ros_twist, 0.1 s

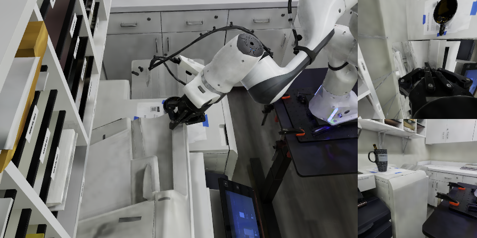R 695 278 279, 52 -5 -85, -85 7 -52, 0. Camera 746 868 1055, -7 -62 -78, -99 11 0

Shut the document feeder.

twist: {linear: {x: -0.074, y: 0.005, z: -0.127}, angular: {x: 0.00, y: 0.00, z: 0.00}}
gripper: {position: 0.000}
